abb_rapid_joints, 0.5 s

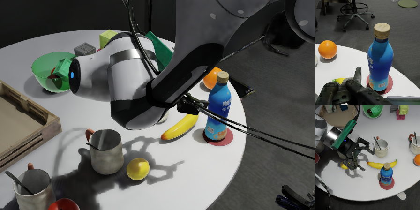R joints 6 43 0 -93 -48 92 -32, 554 -143 188, -38 -79 -48, -89 46 -5, 88. Camera 195 574 817, 43 -64 -64, -83 -55 0
MoveAbsJ [5.9,43.3,-0.1,-93.1,-48.5,91.8,-31.9], vmax, fine, tool0;
g_MoveTo 88.2;

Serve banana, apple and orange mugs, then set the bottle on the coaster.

Stop;
